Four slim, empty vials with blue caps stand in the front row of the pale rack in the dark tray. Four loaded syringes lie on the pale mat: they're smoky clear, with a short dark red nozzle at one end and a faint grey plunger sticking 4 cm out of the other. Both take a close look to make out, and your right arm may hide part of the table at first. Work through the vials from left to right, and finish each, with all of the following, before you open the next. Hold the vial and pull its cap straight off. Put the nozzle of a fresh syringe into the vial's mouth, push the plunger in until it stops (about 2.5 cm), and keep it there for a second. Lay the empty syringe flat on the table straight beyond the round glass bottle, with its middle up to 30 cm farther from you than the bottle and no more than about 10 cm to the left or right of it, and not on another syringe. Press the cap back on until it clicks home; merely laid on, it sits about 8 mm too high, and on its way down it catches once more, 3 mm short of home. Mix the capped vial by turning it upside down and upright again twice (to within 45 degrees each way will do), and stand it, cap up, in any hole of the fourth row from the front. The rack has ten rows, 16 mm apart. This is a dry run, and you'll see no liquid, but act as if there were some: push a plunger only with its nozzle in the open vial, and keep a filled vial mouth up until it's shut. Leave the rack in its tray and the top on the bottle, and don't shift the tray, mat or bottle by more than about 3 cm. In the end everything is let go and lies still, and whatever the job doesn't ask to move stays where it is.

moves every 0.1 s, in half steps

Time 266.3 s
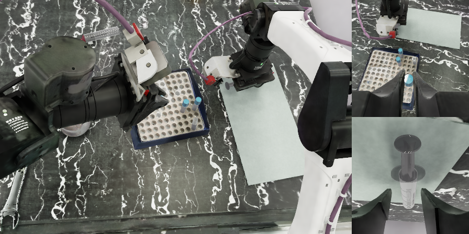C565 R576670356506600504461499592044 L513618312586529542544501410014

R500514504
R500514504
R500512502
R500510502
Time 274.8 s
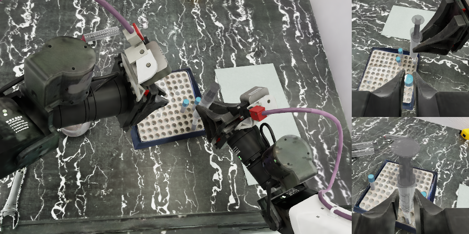C565 R534638319444503583583498556021 L513618312586529542544501410014

R502506496
R502506496
R500504498
hold
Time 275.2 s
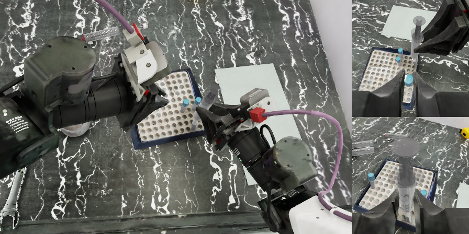C565 R534638318444504583583498556021 L513618312586529542544501410014

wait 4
R498502500
R498510502496500498490
R498518502
R500522502492500498490
R500524502492500498490
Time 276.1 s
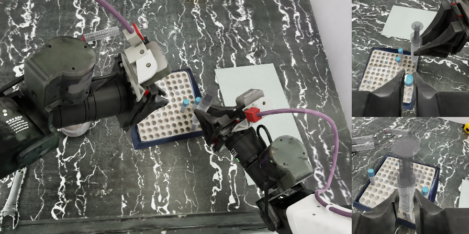C565 R534641318444507582582498557021 L513618312586529542544501410014

R500514500
R502512502
R502506502
hold
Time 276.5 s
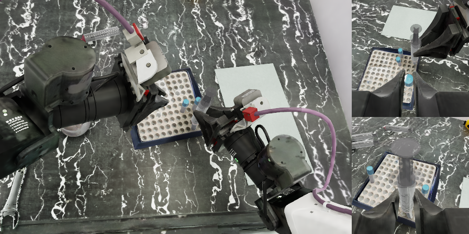C565 R534643318444508582582499557021 L513618312586529542544501410014

hold
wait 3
L516496505498498504490
L531492512494494506490
L569466518498496502490
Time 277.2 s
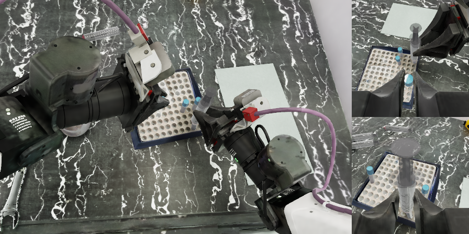C565 R534643318444508582582499557021 L514618312585532542545501411014

L601440526502500496490
L608444534504500492490
L600460540502500492490
L582484539500498494490
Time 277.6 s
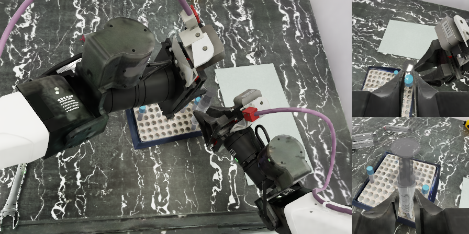C565 R534643318444508582582499557021 L530612317586530541543502410014

L572494536502498494490
L551502523502498492490
L533504516505498490490
L521504511505498490490
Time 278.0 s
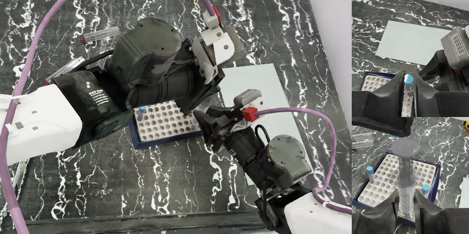C565 R534643318444508582582499557021 L536615320586530542543501410014

L516512509505500490490
L514530505502500494490
L512540505
L510546503498500500490
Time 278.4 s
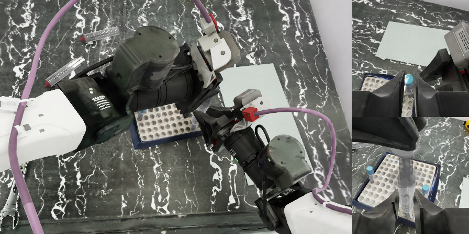C565 R534643318444508582582499557021 L536619320586529542544502410014

L506548500496500502490
L500560496492500508490
L494578492487500513490
L489596487481500519490
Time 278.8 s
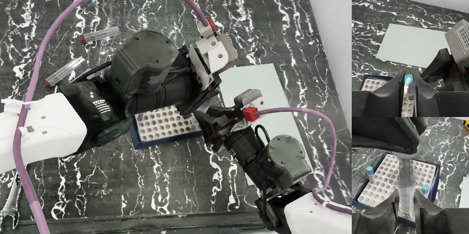C565 R534643318444508582583499556021 L536619320586526543544502410014

L483610483477498525490
L477624479472498531490
L471636474470498534490
L465648472466498538490
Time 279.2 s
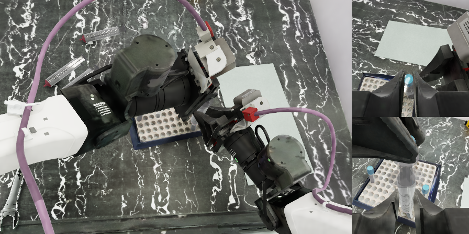C565 R533643318443508582582499557021 L536622320586528543544502410014

L462658468464498542490
L458666466461498546490
L454670461459498548490
L450674459459498550490
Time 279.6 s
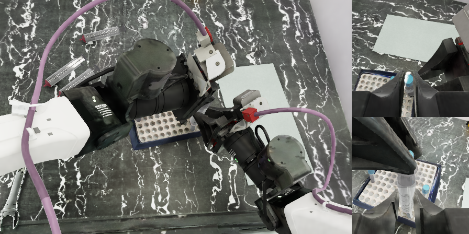C565 R533643318442508581581499558021 L536625320585531542544501410014

L446686457455498554490
L446692455455498556490
L444696455453498555490
L444696455453498555490
L444696455453498555490
L444696455453498555490
L442696455453498555490
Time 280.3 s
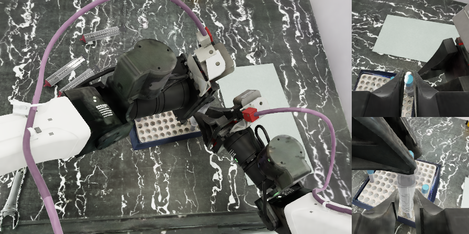C565 R533643318443508582582499557021 L536625320585531542544501410014

L442696455453498555490
L443694453453498555490
L443694453453498555490
L443696453453498555490
L441696453453498557490
L439700451453498557490
L439702451451498559490
L439704451451498559490
L444694455455498554490
L452682459459498550490
L466640470470498536490
L479596481479500525490
L491554487487500513490
